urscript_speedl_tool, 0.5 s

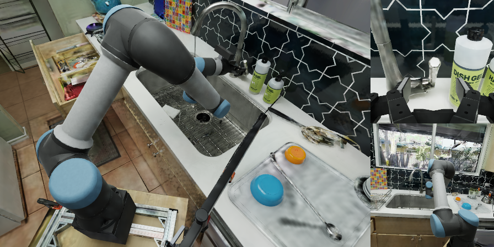R 253 587 840, 77 35 52, 56 0 -83, 61. Camera 734, 0 77 64, 100 0 0

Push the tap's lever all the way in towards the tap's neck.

speedl(in_tool([-0.015, 0.000, -0.087, 0.00, 0.00, 0.00]), a=5)
rq_move(0)
